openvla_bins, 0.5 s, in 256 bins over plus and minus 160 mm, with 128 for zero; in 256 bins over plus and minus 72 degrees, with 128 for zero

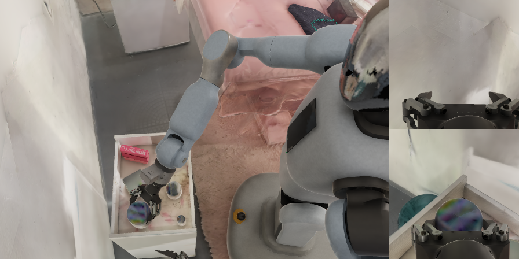R -198 302 1139, -43 78 45, -73 -60 34, 83. L -117 336 756, -88 -20 43, 40 -81 43, 103. Camera 1224, 0 -47 -88

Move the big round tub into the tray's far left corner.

118 130 134 128 128 128 180 128 128 128 128 128 128 255
